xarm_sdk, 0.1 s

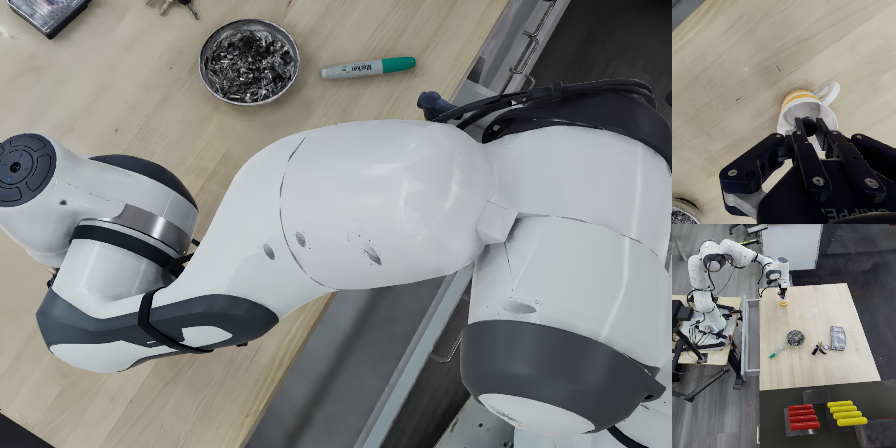R 542 204 93, -2 -2 -100, 45 89 -2, 20. Camera 157 287 1057, 23 -30 -93, -79 -61 0
arm.set_servo_cartesian([541.6, 203.8, 93.1, -178.6, -0.7, 152.9])
arm.set_gripper_position(193)

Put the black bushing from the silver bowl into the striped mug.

arm.set_servo_cartesian([543.4, 202.8, 62.4, -179.7, 0.3, 152.9])
arm.set_gripper_position(2)
